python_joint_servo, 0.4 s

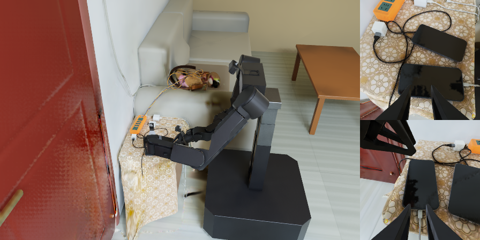R joints -9 0 55 -89 -3 -45 35, 408 53 54, 86 16 -49, 18 -98 0, 22. L joints 42 -22 -36 58 35 -61 -41, 517 92 84, 16 -69 -71, -97 -23 0, 28. Camera 162 1500 1239, 11 -82 -56, -99 -14 0
right.servo_j([-0.165, -0.007, 0.964, -1.551, -0.051, -0.779, 0.619])
right.gripper.move(0.022)
left.servo_j([0.737, -0.382, -0.632, 1.018, 0.611, -1.058, -0.717])
left.gripper.move(0.028)

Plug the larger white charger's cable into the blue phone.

right.servo_j([-0.139, 0.020, 0.671, -1.557, -0.069, -0.557, 0.602])
